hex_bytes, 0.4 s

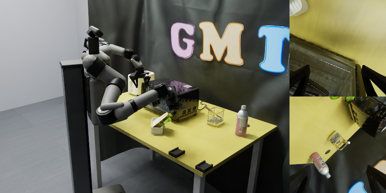R 174 595 1539, 42 64 65, -22 -62 75, 80. L -21 633 1940, 12 98 -13, -86 17 48, 78. Camera 851, 0 34 94, 100 0 0

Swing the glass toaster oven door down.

8127039776C79F7AC51B474F72B7558E17FE477210
